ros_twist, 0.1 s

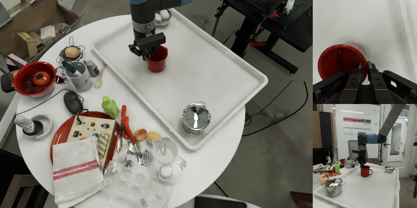R 563 -129 88, 0 0 -100, 94 -34 -1, 9. Camera 894 308 739, -30 -35 -89, -75 67 -1

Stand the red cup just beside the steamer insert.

twist: {linear: {x: -0.022, y: -0.007, z: 0.083}, angular: {x: 0.00, y: 0.00, z: 0.00}}
gripper: {position: 0.000}
